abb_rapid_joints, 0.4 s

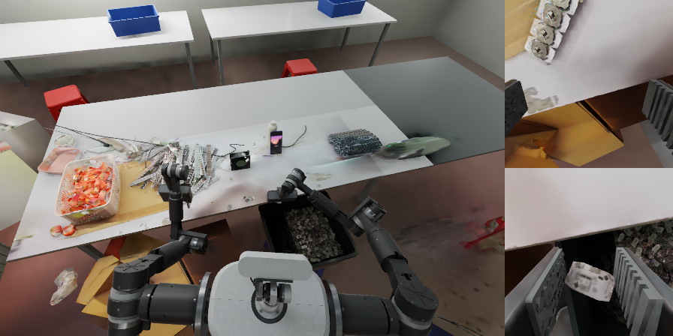R joints -29 86 32 -80 38 97 50, 572 -77 43, 35 5 -94, 12 -99 0, 32. L joints -125 -99 95 -109 7 146 -3, 485 429 86, -2 -1 -100, -1 -100 1, 80. Camera -119 50 1163, 63 2 -78, 5 -100 2
T_ROB_R: MoveAbsJ [-28.8,86.4,31.9,-79.9,37.6,97.5,50.3], vmax, fine, tool0;
T_ROB_R: g_MoveTo 32.0;
T_ROB_L: MoveAbsJ [-124.9,-99.3,94.7,-109.2,7.3,145.6,-3.1], vmax, fine, tool0;
T_ROB_L: g_MoveTo 80.0;

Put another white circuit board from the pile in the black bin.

T_ROB_R: MoveAbsJ [-29.7,79.1,33.2,-85.9,43.8,100.6,48.3], vmax, fine, tool0;
T_ROB_R: g_MoveTo 26.0;
